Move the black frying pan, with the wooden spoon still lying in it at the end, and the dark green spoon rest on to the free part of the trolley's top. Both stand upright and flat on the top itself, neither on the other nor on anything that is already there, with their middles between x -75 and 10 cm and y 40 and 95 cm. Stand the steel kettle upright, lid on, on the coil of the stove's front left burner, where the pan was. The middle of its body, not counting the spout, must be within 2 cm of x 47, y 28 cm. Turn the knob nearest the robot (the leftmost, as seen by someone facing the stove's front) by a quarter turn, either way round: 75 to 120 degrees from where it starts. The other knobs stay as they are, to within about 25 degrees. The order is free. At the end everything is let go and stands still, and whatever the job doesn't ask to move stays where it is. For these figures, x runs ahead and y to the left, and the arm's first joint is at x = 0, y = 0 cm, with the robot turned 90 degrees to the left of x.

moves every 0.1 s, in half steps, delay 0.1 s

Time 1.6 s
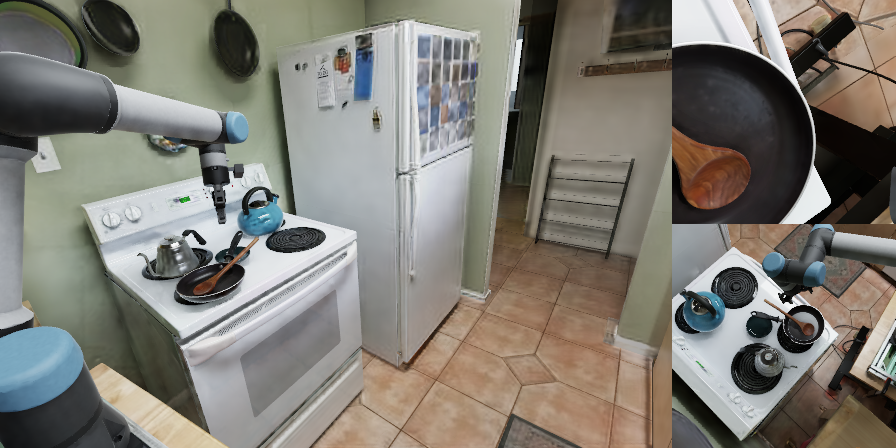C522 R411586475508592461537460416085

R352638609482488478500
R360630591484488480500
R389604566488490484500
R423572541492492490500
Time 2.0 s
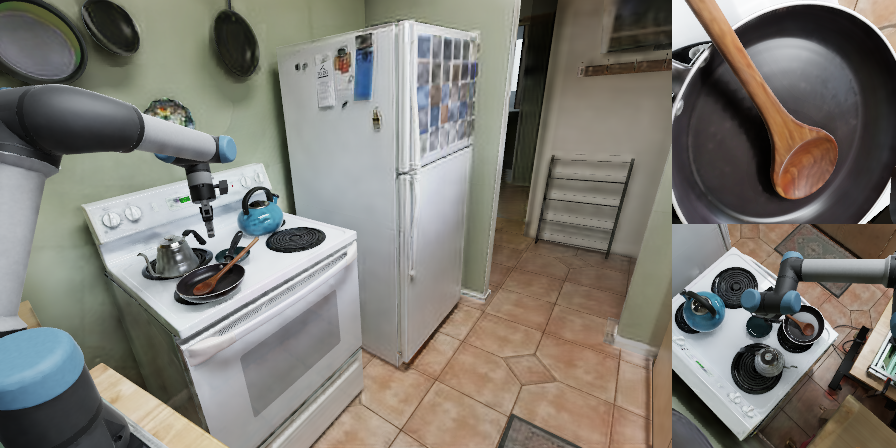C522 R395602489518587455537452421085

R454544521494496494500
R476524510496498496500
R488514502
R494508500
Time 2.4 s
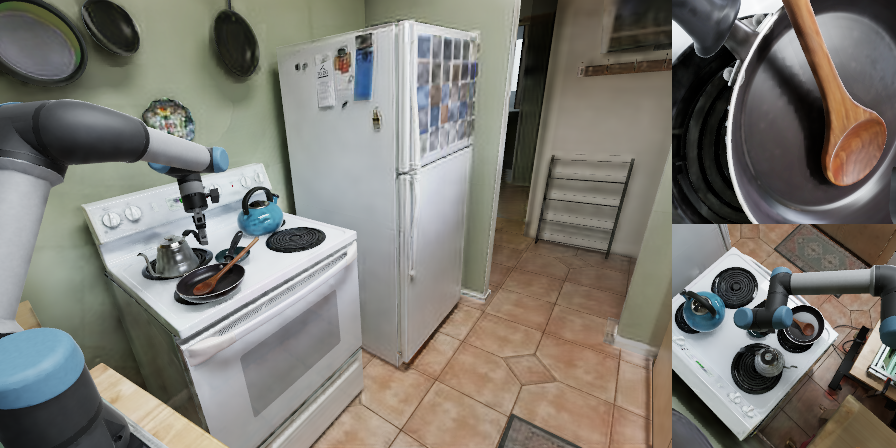C522 R388608493522586453537448423085

R498506498
R498504498
hold
hold
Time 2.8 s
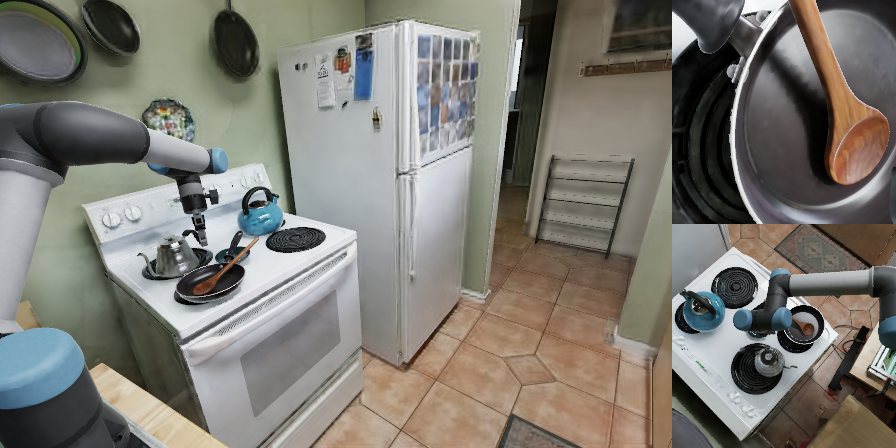C522 R387609493522585453537448423085

hold
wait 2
R500508500500500500489
R500518500500500500489
R500528498500500500478
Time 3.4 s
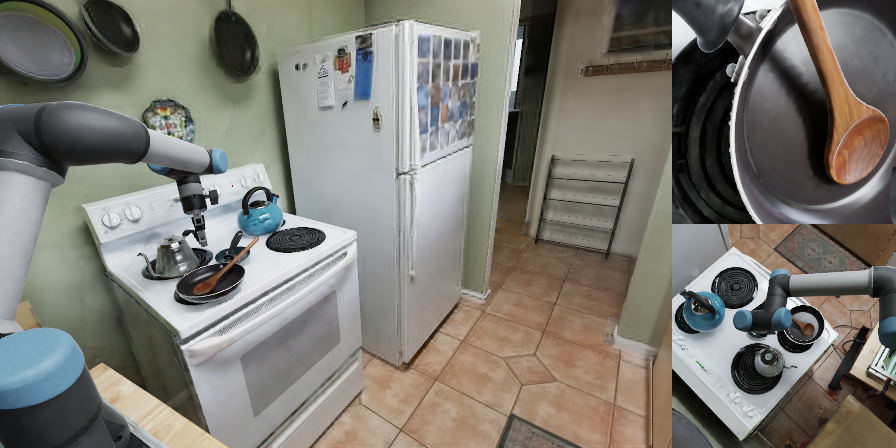C522 R387609493523585453536447423085

R498538498500500500478
R498542496500500500473
R498546496500500500477
R498546496500500500473
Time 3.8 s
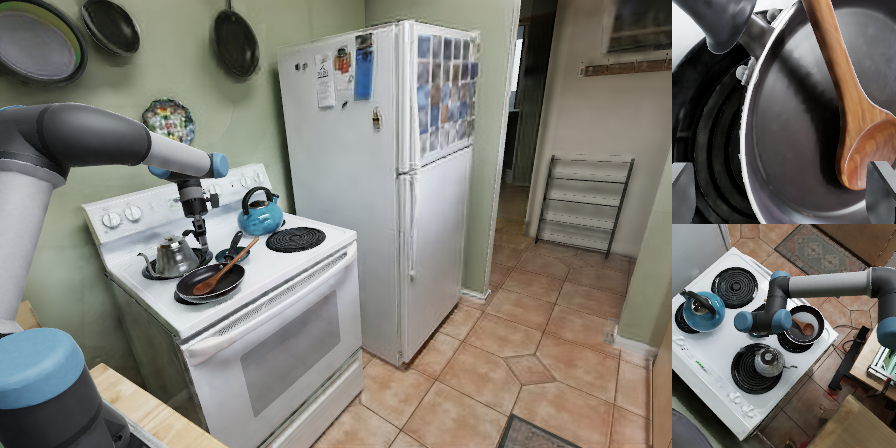C522 R387613493523585453536448423065

R498546496500500500477
R498546494500500500477
R500546492500500500482
R500546488500500500485
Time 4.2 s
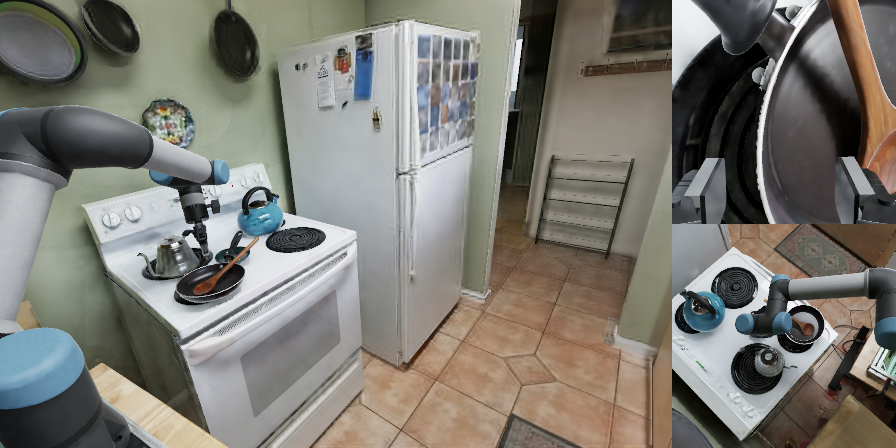C522 R387618492523585453536448423042

R502546486500500500489
R504544484500500500492
R506544482500500500495
R508540480
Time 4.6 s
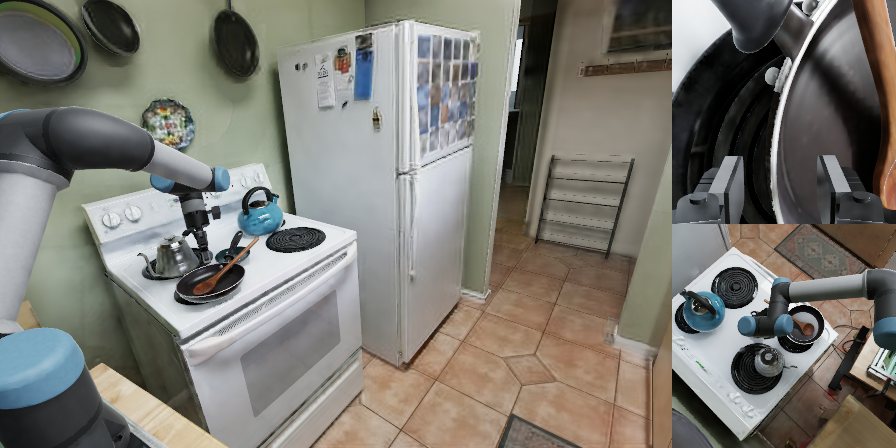C522 R387623491523585453536448423030

R510536480
R510532482
R510530484
R508522488
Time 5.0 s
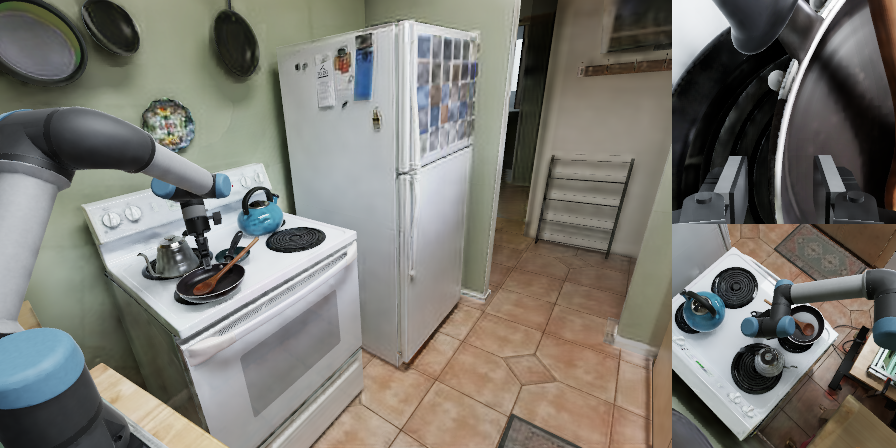C522 R388627489523585453536448423027

R506514492
R504510494498500502489
R504506496498500502489
R504506496498500500473
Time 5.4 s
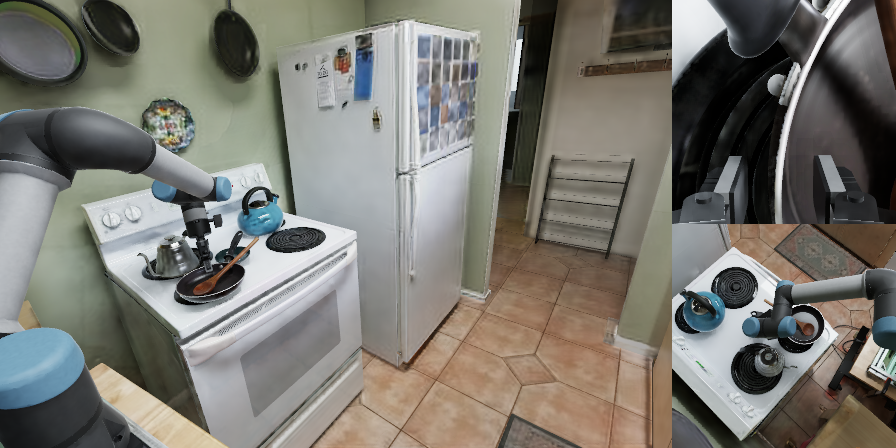C522 R388629488523585453537448423027

R502504498500500500473
R502504498500500500480
R502502498500500500484
R502502498500500500493
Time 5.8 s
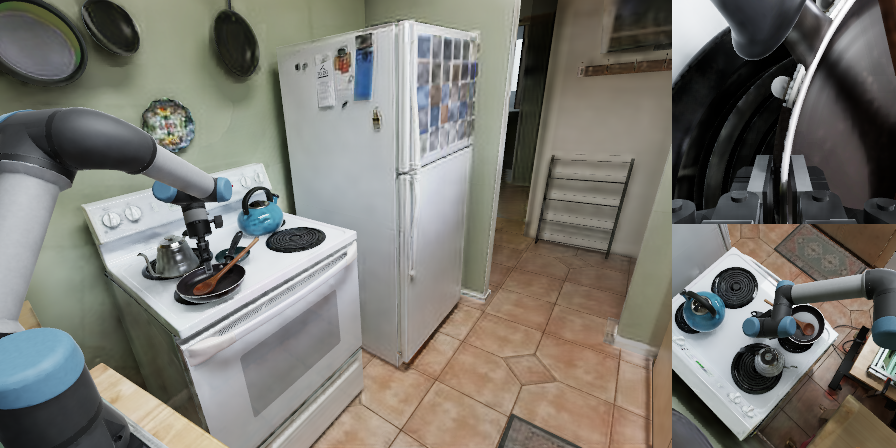C522 R388630488523585453537448423007

R500500500500500500494
R500486500500500500494
R500472500
R492450486500504500494
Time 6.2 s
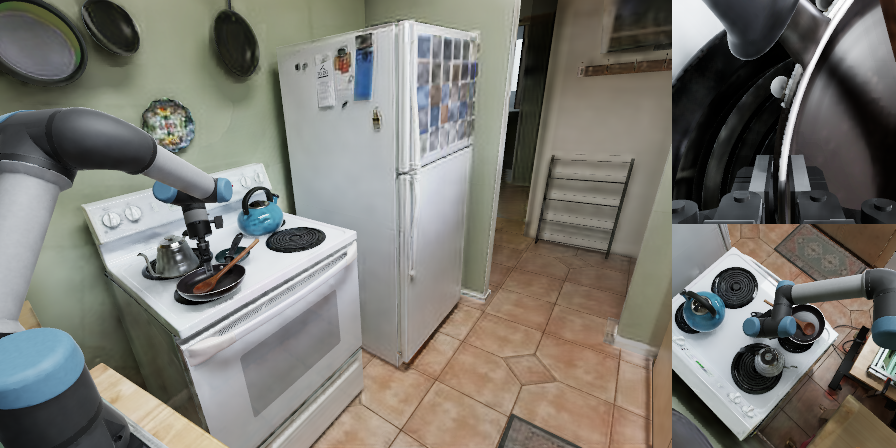C522 R389630487523585452537447423006

R484428476500508500494
R469412445502516500494
R456404419502524500494
R444400397502530500494
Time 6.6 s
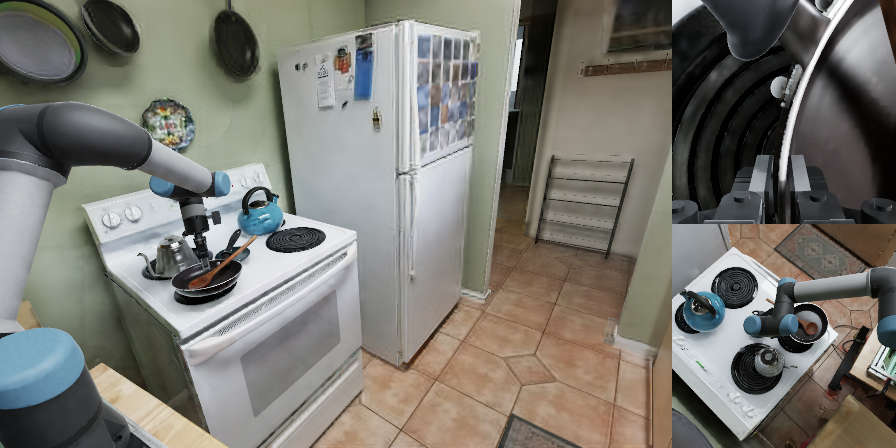C522 R387623484521585451534447422006

R436398381502534500494
R430396373502536500494
R429394369502536500494
R444418399500528500494
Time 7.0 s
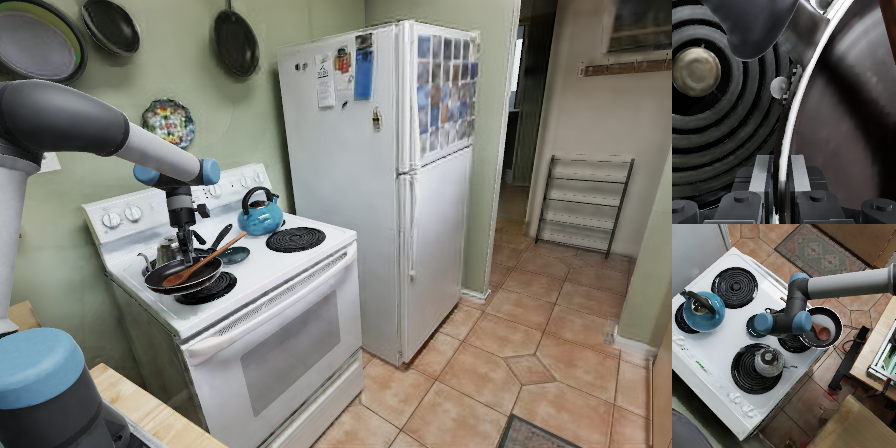C522 R380612471514585449524447418006

R444420399500528500494
R444420399500528500494
R444420399500528500494
R444420399502528500494
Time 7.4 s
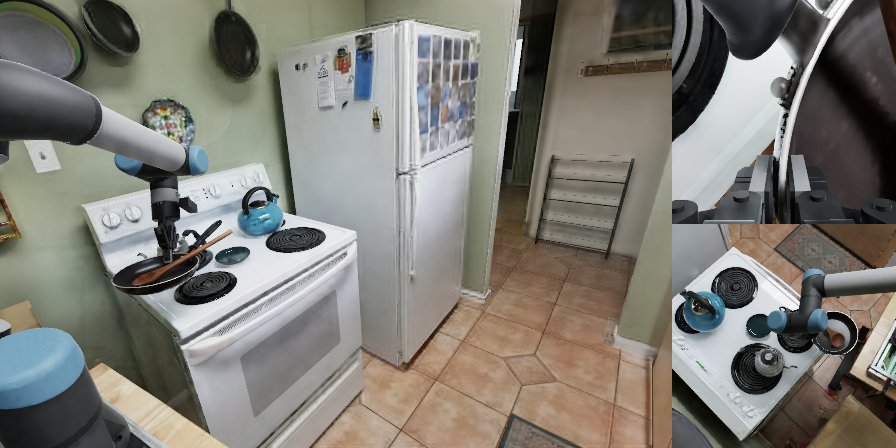C522 R374602458508585448513447416006

R452432415502524498494
R459444429502518498494
R471460451500512500494
R481474470500508500494
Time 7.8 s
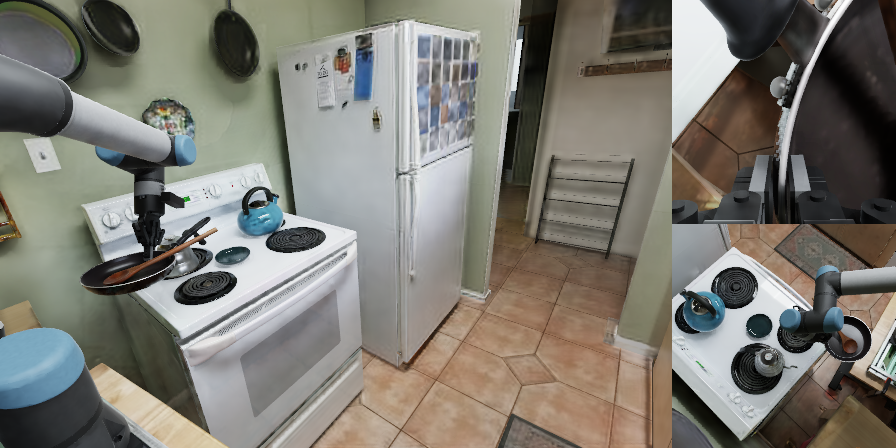C522 R368595448503585448504447415006

R488484484
R492488492
R494492496
R496492498
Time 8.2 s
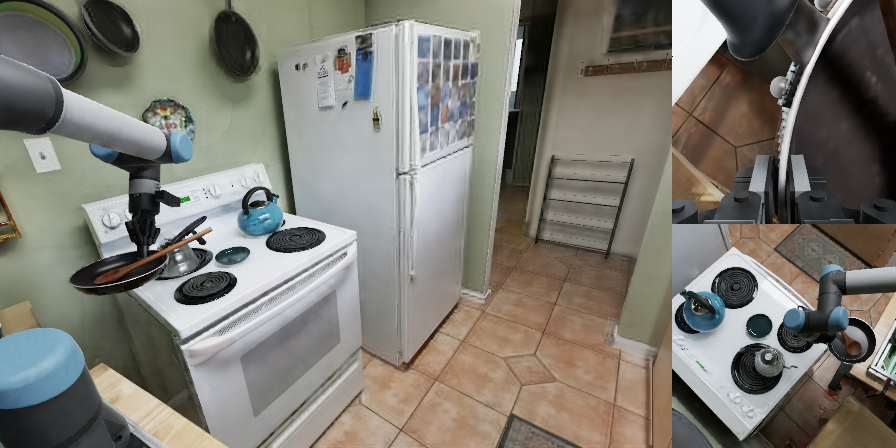C522 R367593445501585447502447415006

R496494498
R498496498
hold
hold
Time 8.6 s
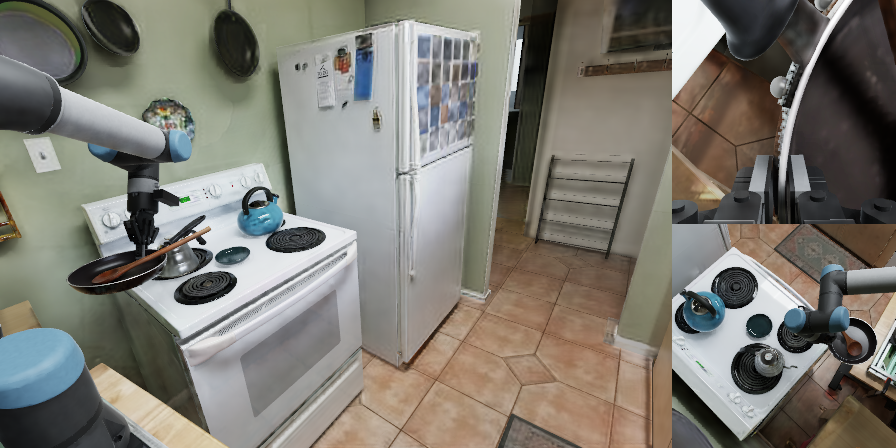C522 R366592445501585447502447415006

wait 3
R484512504
R438542513504504498494
R370584517506508498494
R292632512508512498494
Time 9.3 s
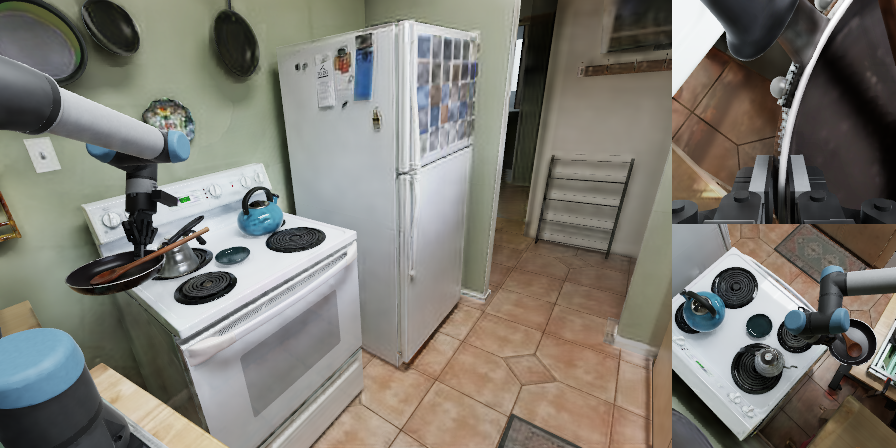C522 R365592445501585448502448415006

R316616508506510498494
R264646487506512500494
R320610482504510500494
R277636456504512500494
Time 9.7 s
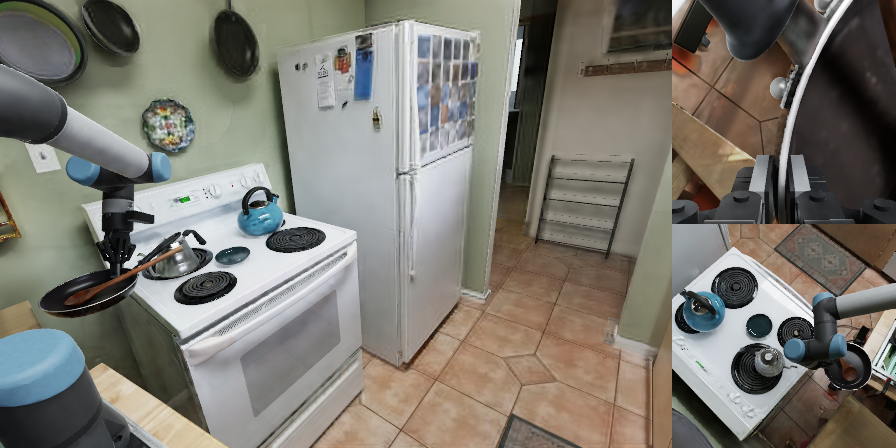C522 R340607446500587451497451413006

R329604459502510500494
R291628430502512500494
R276636406500512502494
R318612416498510502494
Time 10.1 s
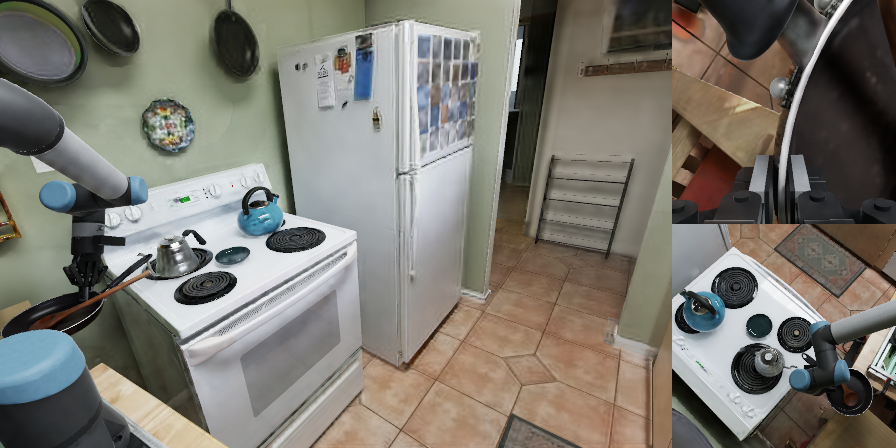C522 R317621441497588452493452412006

R328608407498510502494
R368584419496508502494
R407560440498506500494
R443540461
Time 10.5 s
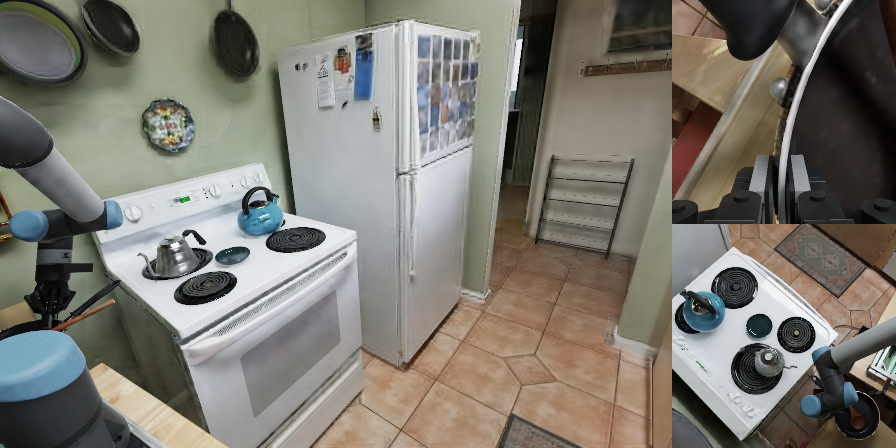C522 R295634431495588452490452413006

R468524477
R486514488
R494508494
R498506498
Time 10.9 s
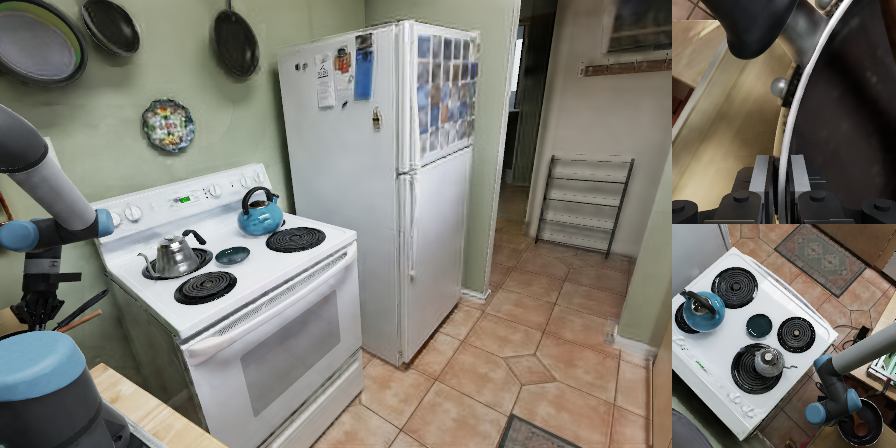C522 R290637427494588452489452413006

hold
hold
hold
hold
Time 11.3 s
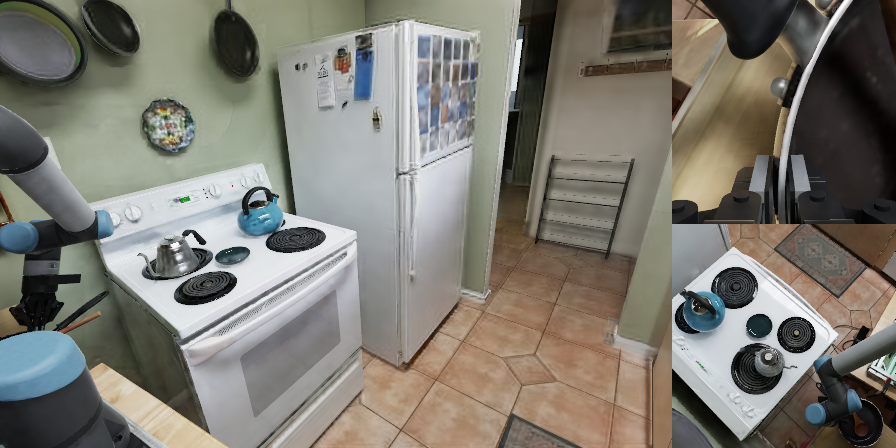C522 R290638427494587452489451413006

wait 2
R502506502
R500516502
R500522502
R500526500
R500526500
R500524498
R500518498
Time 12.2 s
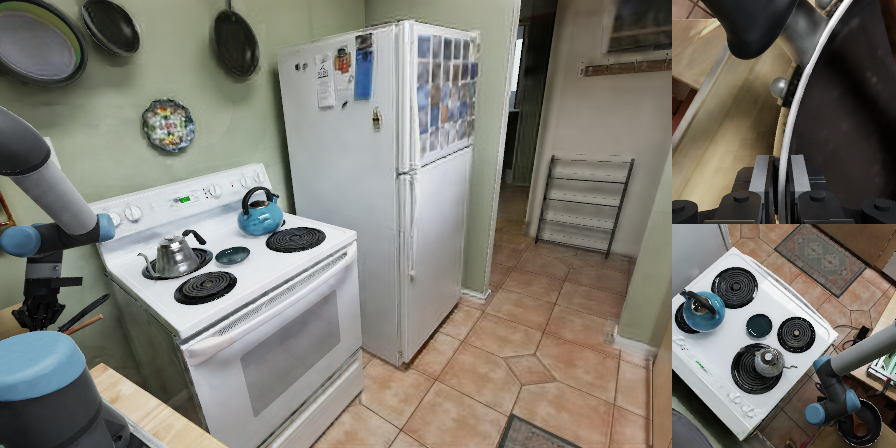C522 R290641427494588452489452413006

R500512498
R500508498500500500517
R500506498500500500517
R500504498500500500517
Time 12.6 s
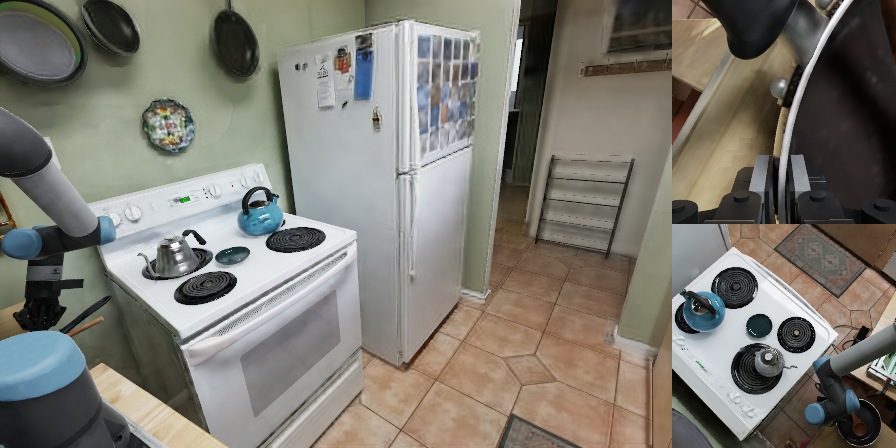C522 R290643427494588452489452413006

R500502498500500500517
R502486508500500500512
R502470516
R505438534500498502500
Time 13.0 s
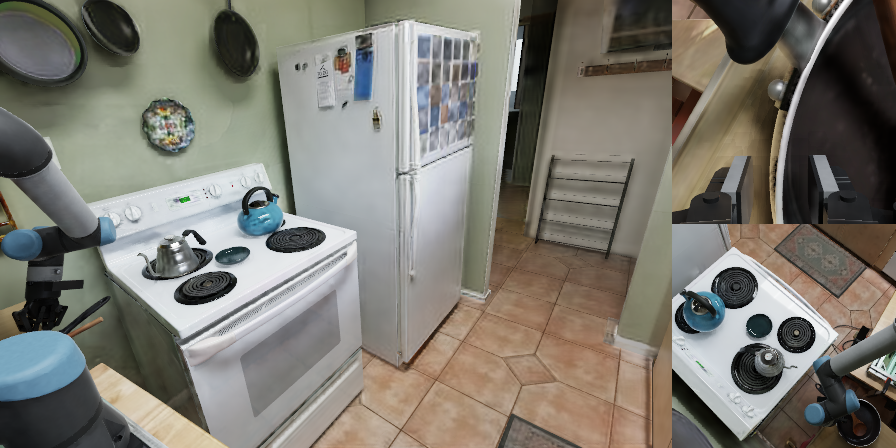C522 R290643427494587452489452413023

R505406550504496506500
R507374566510488514509
R508352578516480522508
R508336584521472530513
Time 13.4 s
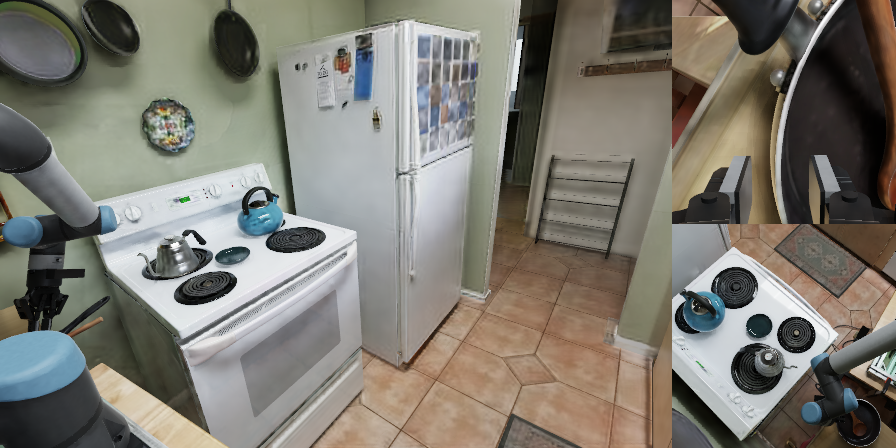C522 R290636431493587452491451413024

R507370566517478526513
R507364568519474528508
R507360570521474530509
R507346576523470534506
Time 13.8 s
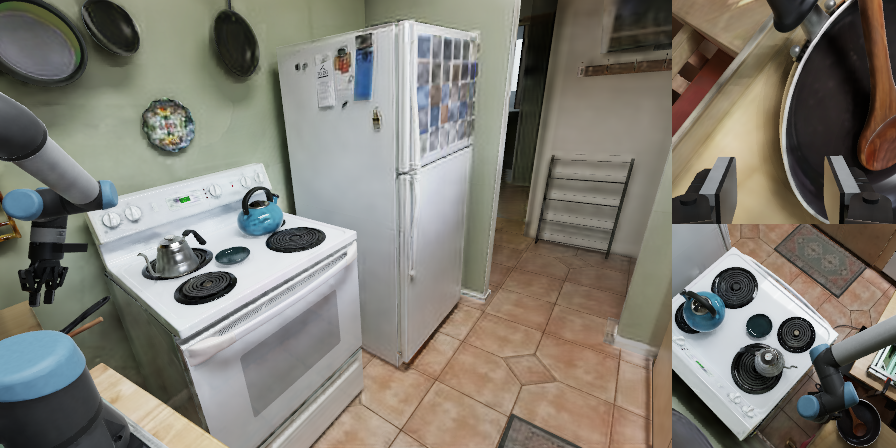C522 R291618440487590458506458409036

R505374562519476528509
R505374560519476528509
R505374560519476528506
R505384554517478526506
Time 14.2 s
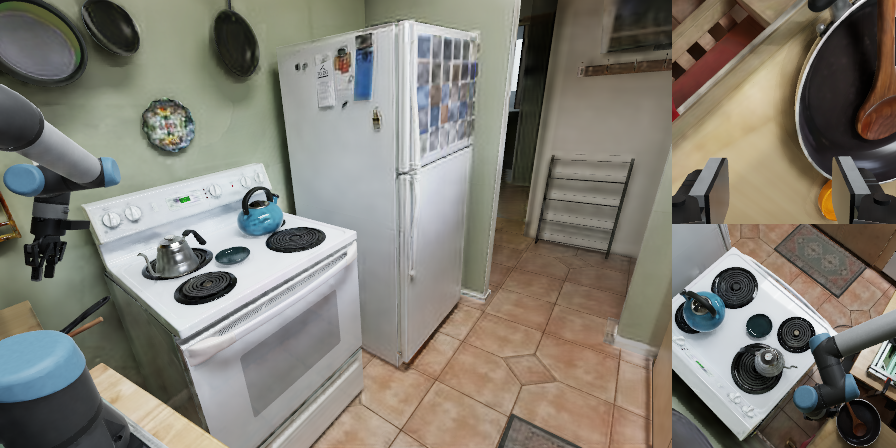C522 R292603448480591463521467408043

R505394550516480522500
R503422536512486516500
R502448524508492510500
R502466514506496506500
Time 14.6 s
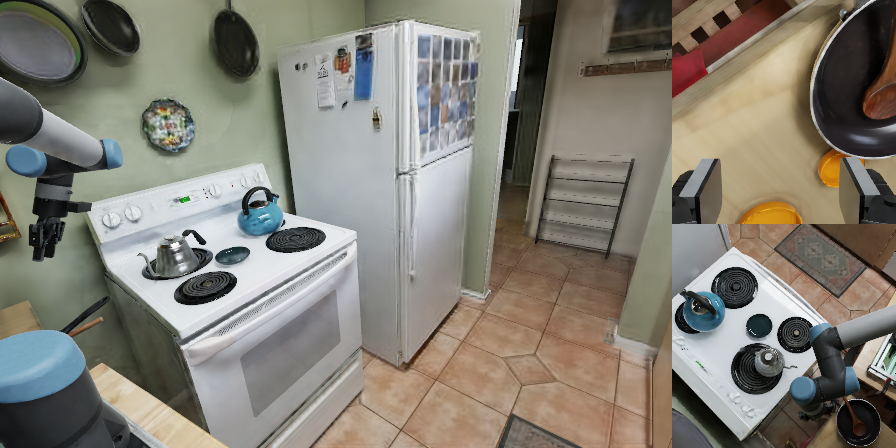C522 R292591454475591467531475408047

R502478508
R502484504
R500488504
R500490502
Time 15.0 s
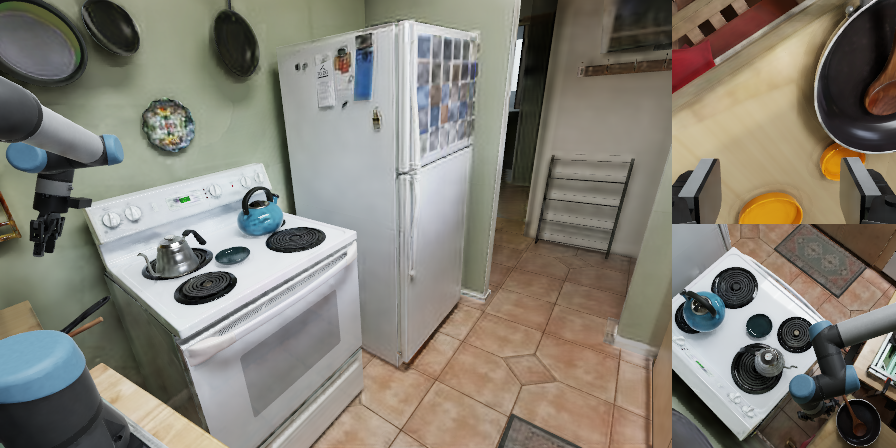C522 R292589455473591468533477408047

R500492502
R500496502
hold
hold
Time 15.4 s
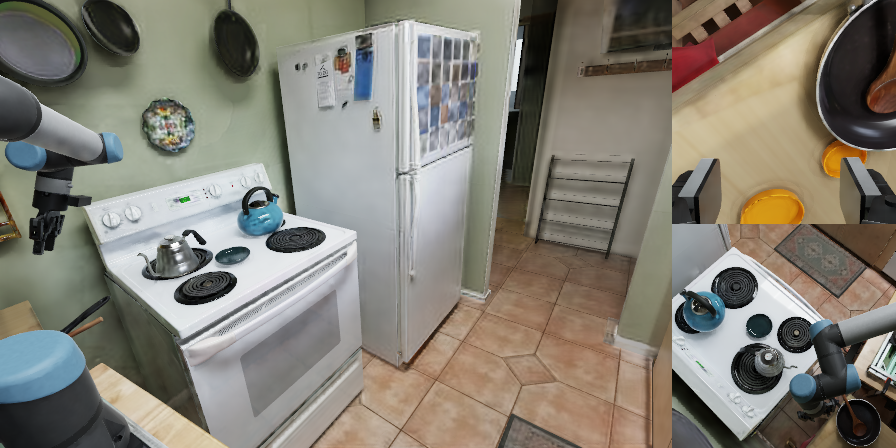C522 R292588455473591469533478408047

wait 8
R504504504500498500500
R514504522504492500500
R527504549510484502500
R546506579518476502500
R568506611524466502500
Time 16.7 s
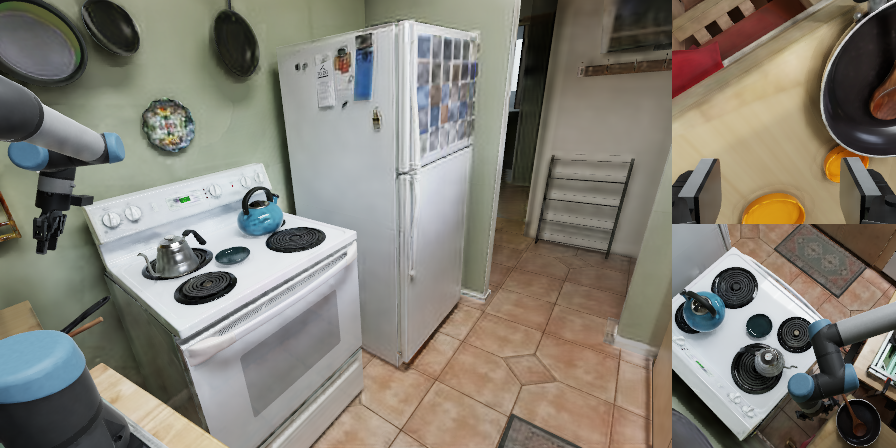C522 R294588458474591469536480409047

R589508640530458503500
R611510664536448501500
R632510683538442499500
R650512693540436495500
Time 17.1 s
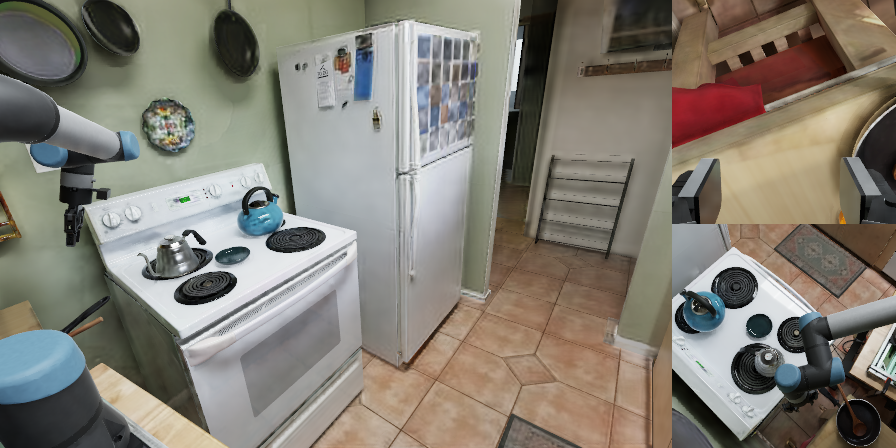C522 R302589470476594475548488413047

R668512697538434491500
R680512694536432489500
R641508647528448491500
R645506639526448489500
